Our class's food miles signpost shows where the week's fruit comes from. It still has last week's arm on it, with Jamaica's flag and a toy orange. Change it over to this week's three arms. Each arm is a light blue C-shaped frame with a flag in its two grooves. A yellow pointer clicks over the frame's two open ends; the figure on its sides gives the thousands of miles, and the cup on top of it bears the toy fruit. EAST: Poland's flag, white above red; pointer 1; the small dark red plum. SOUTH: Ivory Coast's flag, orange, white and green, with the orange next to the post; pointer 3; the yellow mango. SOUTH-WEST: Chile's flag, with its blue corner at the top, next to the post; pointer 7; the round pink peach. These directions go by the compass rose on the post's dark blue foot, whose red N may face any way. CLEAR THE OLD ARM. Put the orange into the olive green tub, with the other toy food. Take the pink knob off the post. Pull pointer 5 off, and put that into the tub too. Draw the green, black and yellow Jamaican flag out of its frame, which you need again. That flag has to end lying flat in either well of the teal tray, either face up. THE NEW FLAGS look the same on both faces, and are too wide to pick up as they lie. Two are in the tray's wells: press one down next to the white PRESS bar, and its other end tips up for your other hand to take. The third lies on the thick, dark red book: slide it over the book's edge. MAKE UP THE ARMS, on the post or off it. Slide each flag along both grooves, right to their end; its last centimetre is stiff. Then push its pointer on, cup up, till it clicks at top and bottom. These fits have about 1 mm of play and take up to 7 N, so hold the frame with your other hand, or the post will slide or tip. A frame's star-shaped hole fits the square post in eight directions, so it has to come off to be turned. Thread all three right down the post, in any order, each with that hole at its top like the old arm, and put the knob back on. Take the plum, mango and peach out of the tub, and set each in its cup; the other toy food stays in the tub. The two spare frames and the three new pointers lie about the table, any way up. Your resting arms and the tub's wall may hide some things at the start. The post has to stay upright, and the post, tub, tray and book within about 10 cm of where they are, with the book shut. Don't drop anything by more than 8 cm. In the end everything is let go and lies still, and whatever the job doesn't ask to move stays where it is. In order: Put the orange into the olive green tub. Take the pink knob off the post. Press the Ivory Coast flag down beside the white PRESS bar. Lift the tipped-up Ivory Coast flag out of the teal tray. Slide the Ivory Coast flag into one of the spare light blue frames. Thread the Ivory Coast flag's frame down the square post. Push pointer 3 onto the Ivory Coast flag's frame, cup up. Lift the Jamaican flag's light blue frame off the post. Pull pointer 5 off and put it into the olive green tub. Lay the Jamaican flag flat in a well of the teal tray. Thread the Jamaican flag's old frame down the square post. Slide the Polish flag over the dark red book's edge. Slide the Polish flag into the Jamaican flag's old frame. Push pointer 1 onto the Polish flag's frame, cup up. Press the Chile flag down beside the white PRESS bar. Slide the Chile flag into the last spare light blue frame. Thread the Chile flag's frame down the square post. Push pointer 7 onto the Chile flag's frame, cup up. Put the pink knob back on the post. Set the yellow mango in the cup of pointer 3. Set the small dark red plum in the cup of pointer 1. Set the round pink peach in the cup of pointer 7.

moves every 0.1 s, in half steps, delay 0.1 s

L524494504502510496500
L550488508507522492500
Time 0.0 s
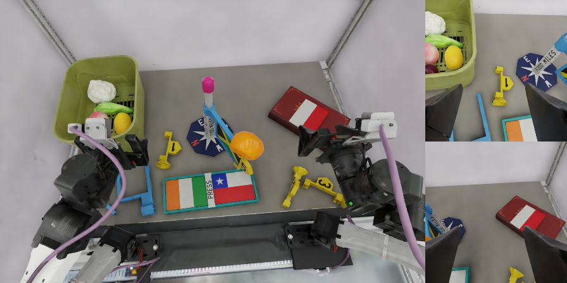C563 R565615318494505600600506506089 L445635319503523597600493498088

L576488508507532490500
L600486508507542486500
L590484505507536486500
L590482503509536487500
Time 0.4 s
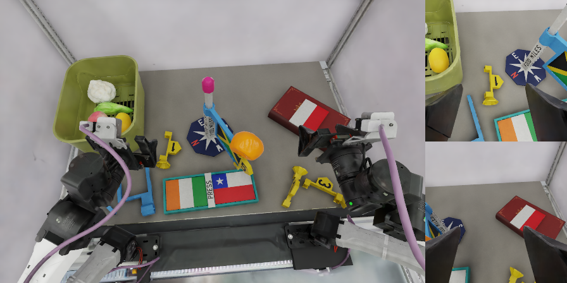C563 R565615318494505600600506506089 L455636319519524595598490483088

L594478497509538485500
L587478496509534485500
L591478491509536485500
L595478487509538485500
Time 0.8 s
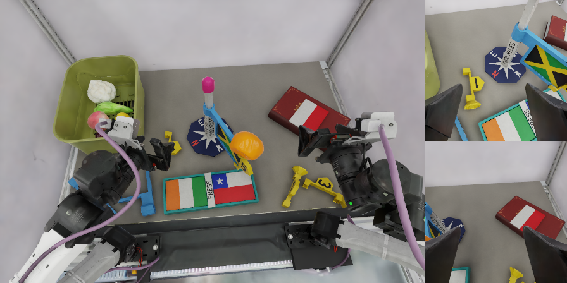C563 R565615318494505600600506506089 L466636318534523591594487468088

L587476487509534485500
L592474481507536484500
L592472477507538483500
L584472476507534483500
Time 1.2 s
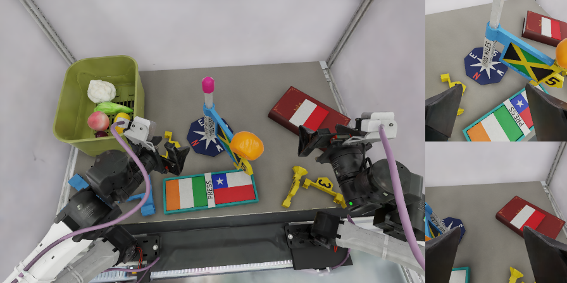C563 R565615318494505600600506506089 L476636316548521585588484454088

L588468471509536481500
L591464467510538479500
L587464466509536481500
L589466465509534481500
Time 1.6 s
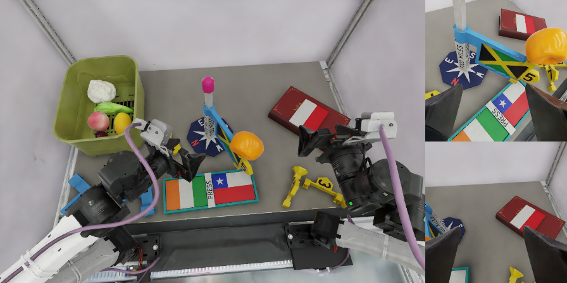C563 R565615318494505600600506506089 L489635311565518574576480438088

L587470464509532481500
L583470464509530481500
L558470476509522485500
L547478484507516486500
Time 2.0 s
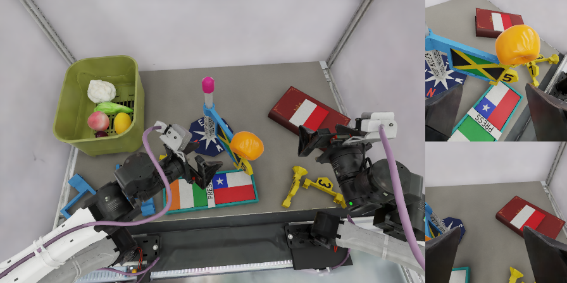C563 R565615318494505600600506506089 L499636307574516566568479430088

L541478489507514488500
L545486489505514488500
L541492489503512492500
L535488489505510490500
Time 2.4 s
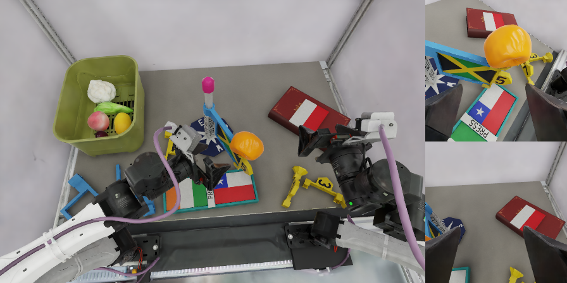C563 R565615318494505600600506506089 L505638307577516562564478426088

L529482488505510490500
L525482492505508490500
L523486494503506492500
L523490494503506492500
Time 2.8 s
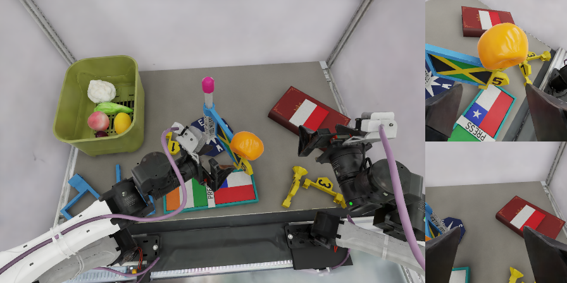C563 R565615318494505600600506506089 L507639306578516560562478425088

L523490494503506492500
L518486495505506492500
L517484493505504492500
L513480493505504492500
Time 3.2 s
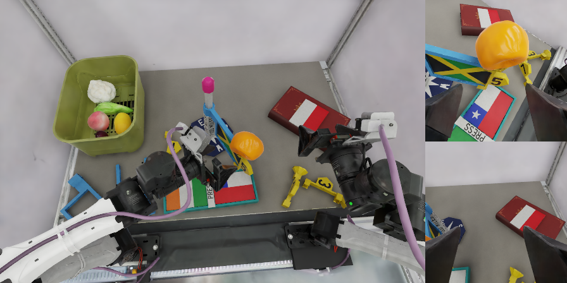C563 R565615318494505600600506506089 L508640307578517560562478425088

L513480491505504492500
L510480495505504492500
L510480495505504492500
L508482495503502492500
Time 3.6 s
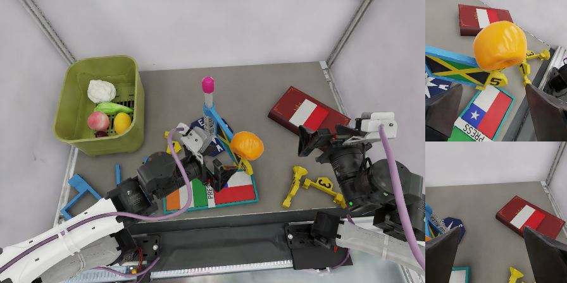C563 R565615318494505600600506506089 L509640306579516559561478424088

L506486494502502494500
L504492496
L500496500
hold
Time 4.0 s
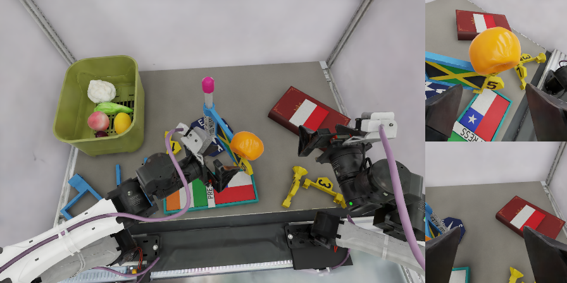C563 R565615318494505600600506506089 L510638306580513558560477423088

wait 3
L511504509498500498500
L523504518496500496500
L534506527494500494500
L538502531494500494500
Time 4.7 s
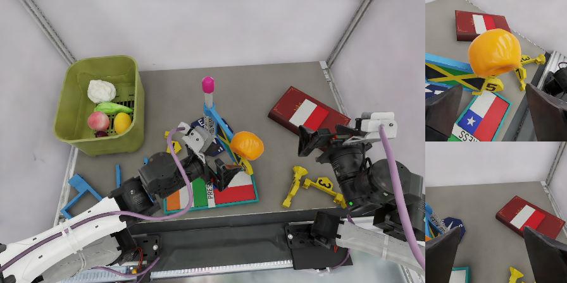C563 R565615318494505600600506506089 L513640307580514558560475424088

L538486533499498488500
L540470533501498484500
L539458535503498482500
L537452535503498482500
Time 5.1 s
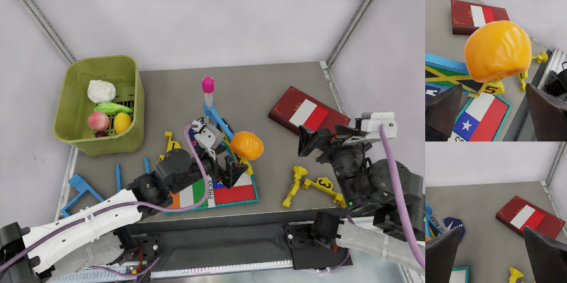C563 R565615318494505600600506506089 L518645310580517557560472425088

L532452532503498484500
L522454524505498486500
L518456521505498486500
L516460521505498488500
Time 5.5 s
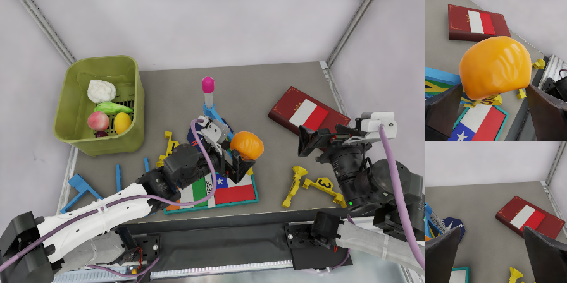C563 R565615318494505600600506506089 L521644312581514557559469425088

L518462523503498488500
L520464524503498490500
L520464524503498490500
L514464521505498490500
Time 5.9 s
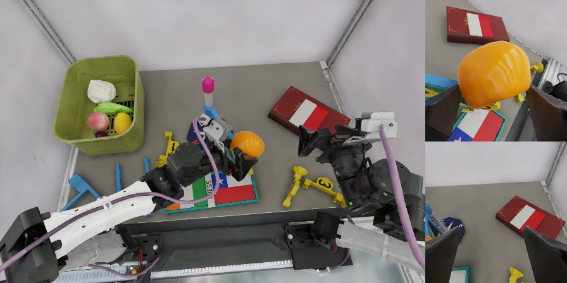C563 R565615318494505600600506506089 L524644314581513557558467426088

L511464519505498492500
L507464517505498492500
L505464514505498492500
L505466514505498492500
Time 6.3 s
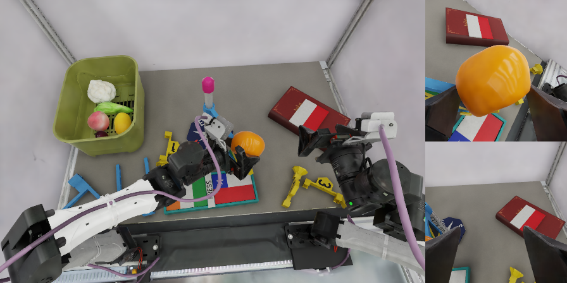C563 R565615318494505600600506506089 L524644314581512558558466426088

L505466514504498494500
L503470514504498494500
L501482510
L500498504
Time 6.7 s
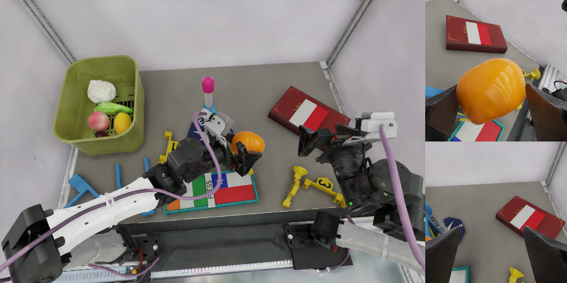C563 R565615318494505600600506506089 L525639316581508559558466426088

L500506500
L500506498
hold
hold
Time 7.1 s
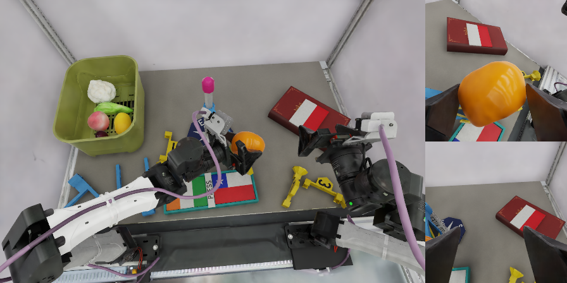C563 R565615318494505600600506506089 L525639316581508559558466426088

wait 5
L498502498500500500460
L498504500500500502460
L498504500500500502460
L498502500500500500460
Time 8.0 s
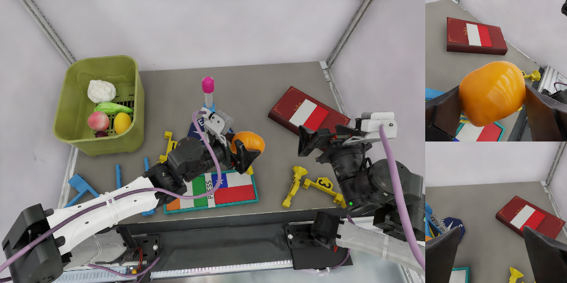C563 R565615318494505600600506506089 L525639316581508559558466426079

L500502498500500500460
L498500498496500504490
L494498496493500508490
L492474501492498505490
L492450503492496501490
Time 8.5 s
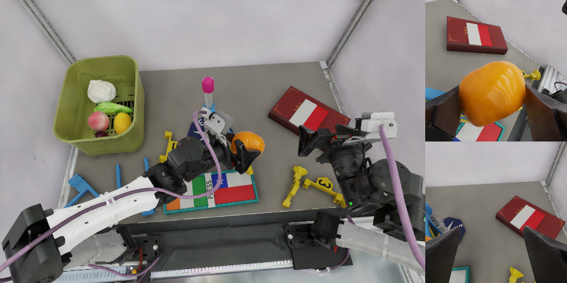C563 R565615318494505600600506506089 L525639316580511558558466426079

L478422528492486493490
L462400551493476487490
L438392576491464481490
L425392585490460479490
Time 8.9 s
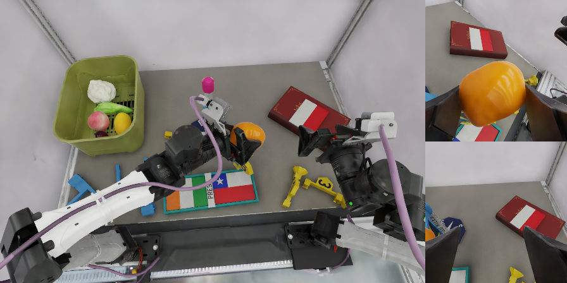C563 R565615318494505600600506506089 L523628322577509564561462431079

L411396586490456477490
L405398583490454475490
L400400579490452475490
L396404576490452473490
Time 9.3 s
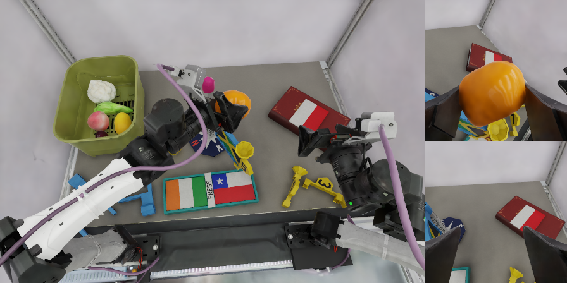C563 R565615318494505600600506506089 L512615335565504576569453444079

L402422571490456477490
L409444567488458479490
L419464564485462483490
L444486546487472489490
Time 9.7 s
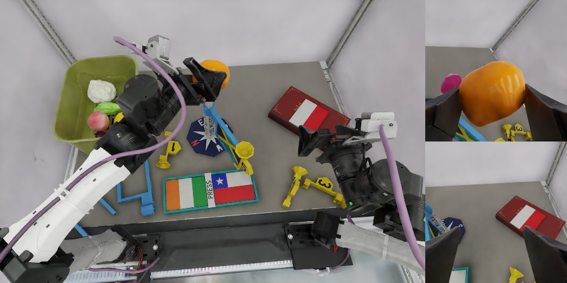C563 R565615318494505600600506506089 L497601347546499589573443462079

L446500552485472491490
L444510556484472493490
L431508569483468491490
L442502556486472493490
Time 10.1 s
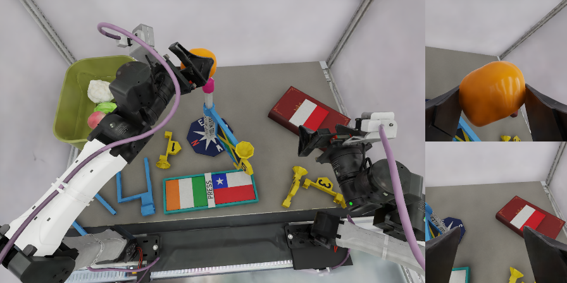C563 R565615318494505600600506506089 L490601355535503594574438475079

L442508552486472493490
L442514552486472493490
L431518561484470493490
L440516552486474495490
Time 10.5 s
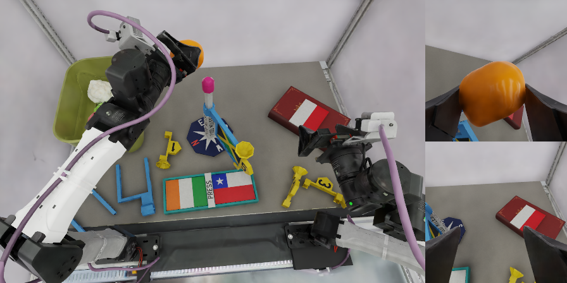C563 R565615318494505600600506506089 L482603364524508597574434487079

L440522550484474495490
L440524546484474493490
L432528555483470493490
L441524544486474495490
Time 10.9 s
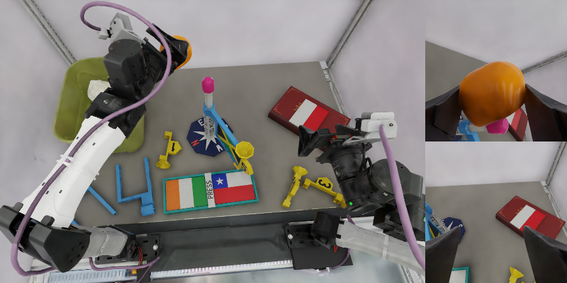C563 R565615318494505600600506506089 L474606372514514598573432500079

L439530542484472495490
L437534537484472495490
L426534547483470493490
L435528537486474495490
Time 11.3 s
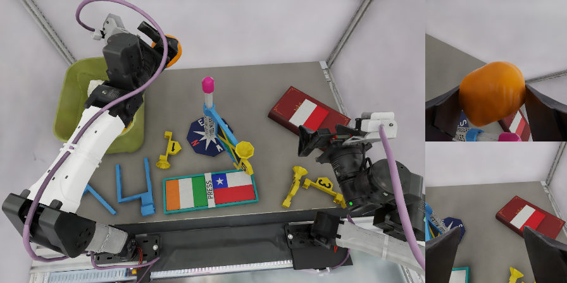C563 R565615318494505600600506506089 L467612378504521598571430513079

L433534535484472495490
L435538531482472495490
L425540538482470495490
L438532529484474495490
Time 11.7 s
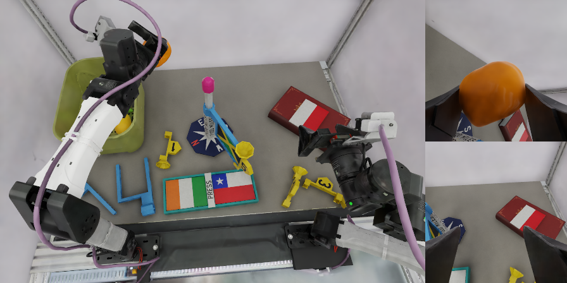C563 R565615318494505600600506506089 L458617385494529596567430525079

L432540527484472495490
L432542525482472495490
L422544530483468493490
L436536523484474495490
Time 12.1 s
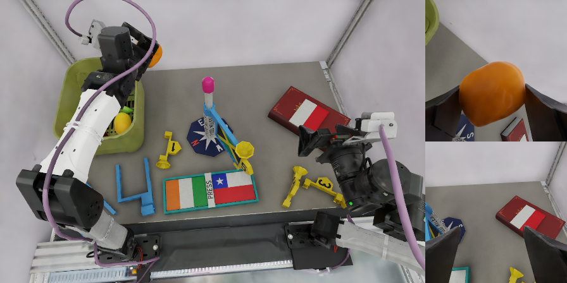C563 R565615318494505600600506506089 L451622389486535593562430536079

L432542521484472495490
L432542519484472493490
L422544526485468491490
L434536519488474493490
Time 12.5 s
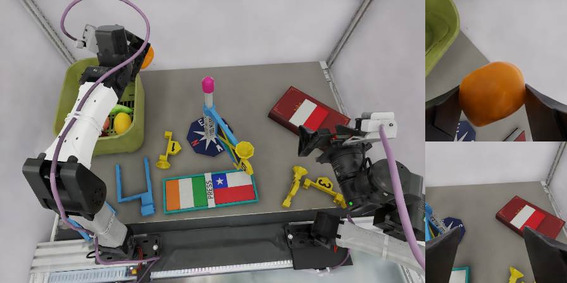C563 R565615318494505600600506506089 L441629394477543587554431548079

L429540517486472493490
L431542515487472491490
L420544522487468489490
L435538515491472491490
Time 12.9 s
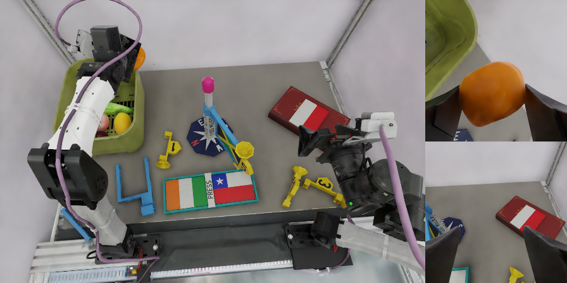C563 R565615318494505600600506506089 L432635399471549582544431557079

L433546513489472491490
L435548511489472489490
L424552518489468485490
L439542513491474489490
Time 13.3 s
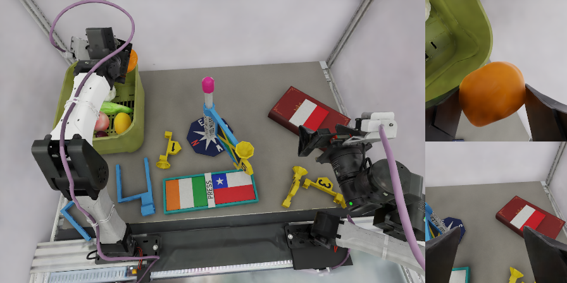C563 R565615318494505600600506506089 L423642402466554577533431564079

L439554509487474487490
L447560508487476487490
L447562512487476485490
L457574509485478485490
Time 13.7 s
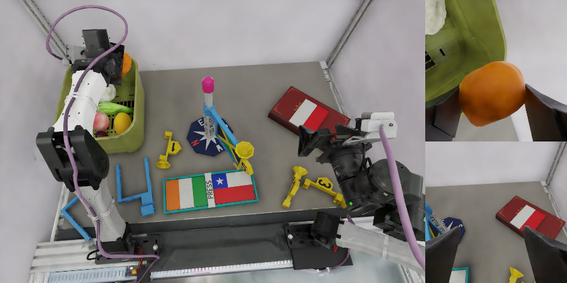C563 R565615318494505600600506506089 L415650406462560571522432570079

L466574503483480487490
L478564500485486489490
L488546499489490491490
L492536497491492491490
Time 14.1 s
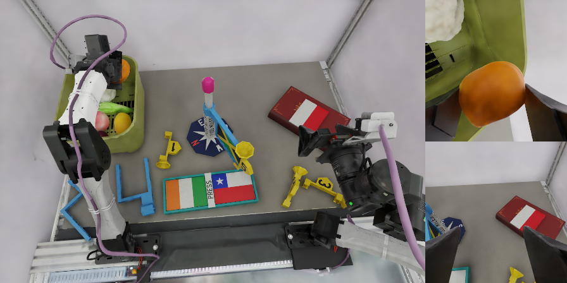C563 R565615318494505600600506506089 L411661407461567564513435575079

L492528495490492493490
L492526497492492495490
L492526495490494495490
L494526494490494497490
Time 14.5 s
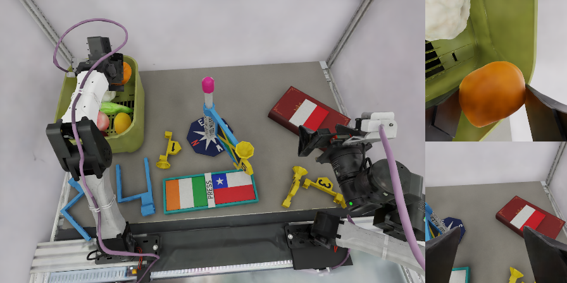C563 R565615318494505600600506506089 L411663408462569562510436576079

L494526494490494497490
L494526494492494497490
L494522494492496497490
L494518494492496499490
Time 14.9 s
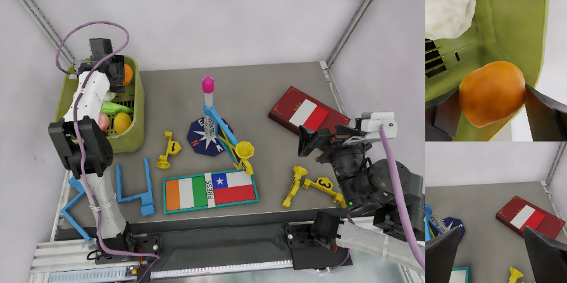C563 R565615318494505600600506506089 L412666408463571560508437578079

L494514494494496500490
L494512494494496500490
L494508494494496500490
L494508494494496502490
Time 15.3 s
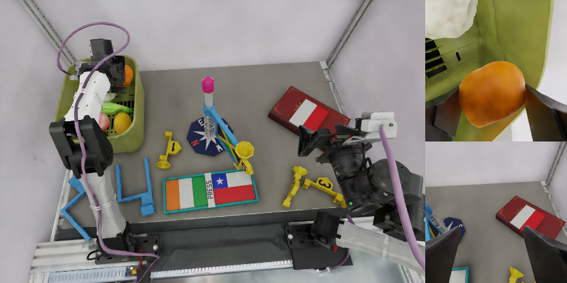C563 R565615318494505600600506506089 L412667408463571560507438578079

L492508493494496502490
L494506494
L494504494
L494500498
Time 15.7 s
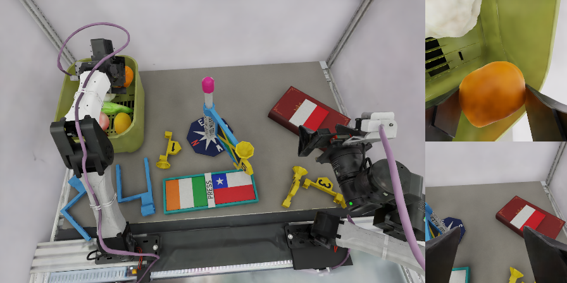C563 R565615318494505600600506506089 L412668408463573558506440580079

L494498500
L494498500
L496498502
hold
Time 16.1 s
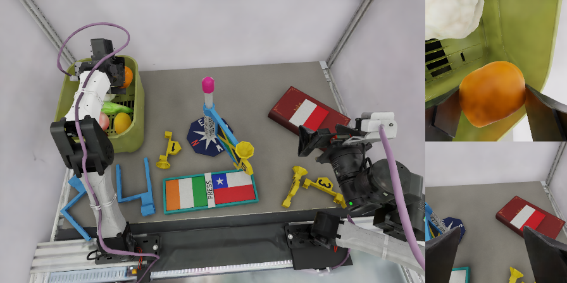C563 R565615318494505600600506506089 L411668407462573557506440580079

hold
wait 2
L497514508
L493530514
L489544519
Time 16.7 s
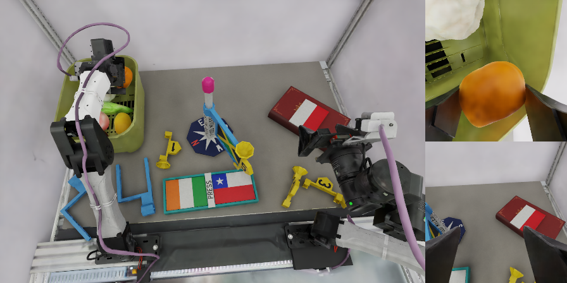C563 R565615318494505600600506506089 L411669407462573557506441580079

L486548523
L486544525
L490536523506502500490
L492528521506504500490
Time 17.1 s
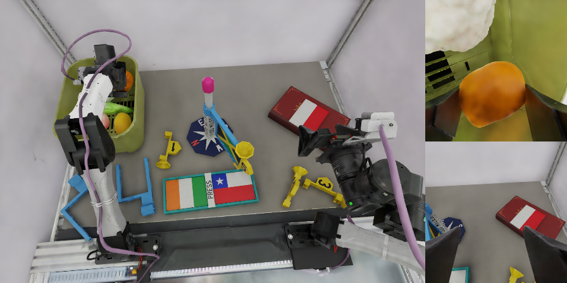C563 R565615318494505600600506506089 L409677409461574555505442581079

L497516516506504500490
L497516514504504500490
L499518510
L499524510
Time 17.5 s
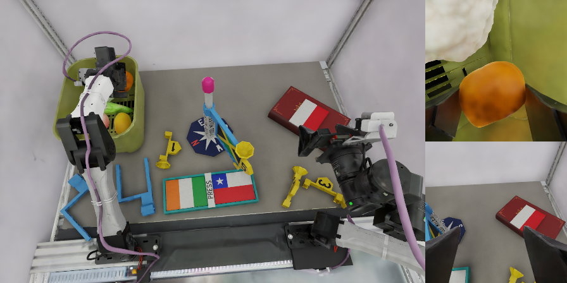C563 R565615318494505600600506506089 L407679412461573556504440580079

L499526510
L499524512
L499518512502506498490
L501510510502506500490
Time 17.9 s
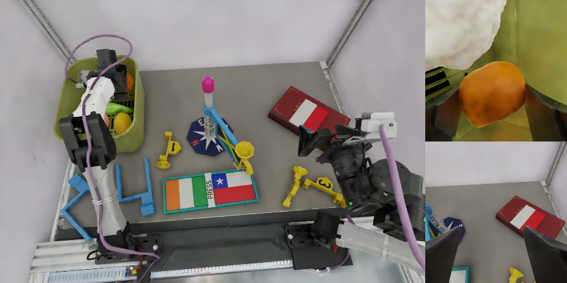C563 R565615318494505600600506506089 L407684412461573555504441581079

L503500508504506500490
L505492510504506500490
L505492510506506500490
L505492508504506498490
